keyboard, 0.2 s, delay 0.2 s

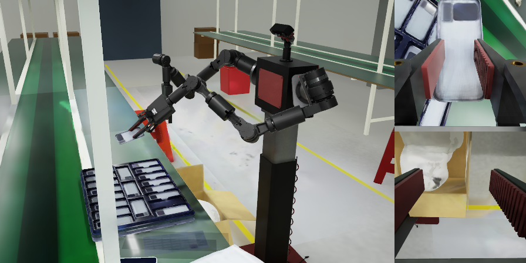R -174 723 2177, 2 100 -1, -36 2 93, 66. L -289 602 1637, -75 66 5, -51 -62 59, 31. Camera 871, 0 34 94, 100 0 0

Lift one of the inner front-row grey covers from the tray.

R> z2 L> r20 w32 i2 z5
